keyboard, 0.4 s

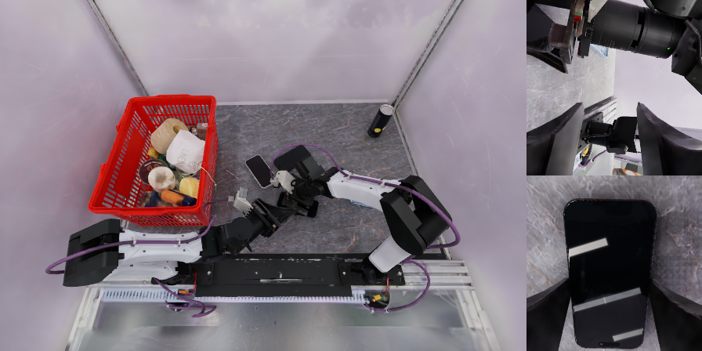R 100 831 350, -46 88 12, 30 2 95, 72. L 49 688 255, 68 24 69, 30 -95 4, 48. Camera 851, -2 87 49, 100 3 0

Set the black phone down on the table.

R> d1 x41
